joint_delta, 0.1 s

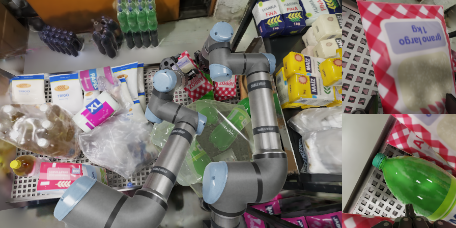R joints 88 -33 35 -96 -84 54, 873 -112 143, 8 11 -99, -82 -56 -13, 0. L joints 63 -48 74 -146 -97 -55, 815 -43 149, 41 -34 -85, 33 -81 48, 88. Camera 365 46 1082, 29 -1 -96, -3 -100 0

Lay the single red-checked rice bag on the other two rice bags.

R487492517494503517500 L491517462518482524499
